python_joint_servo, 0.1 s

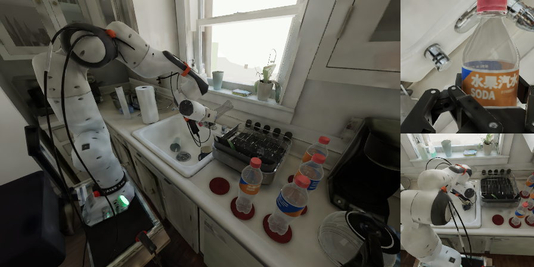R joints -13 1 7 -133 118 156 -85, 630 -37 157, 82 27 -51, 14 76 64, 65. Camera 0 -594 563, 58 61 -54, 73 -69 0
arm.servo_j([-0.230, 0.021, 0.129, -2.328, 2.065, 2.719, -1.489])
arm.gripper.move(0.065)

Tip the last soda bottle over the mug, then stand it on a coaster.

arm.servo_j([-0.299, -0.128, 0.047, -2.439, 1.965, 2.523, -1.140])
arm.gripper.move(0.026)
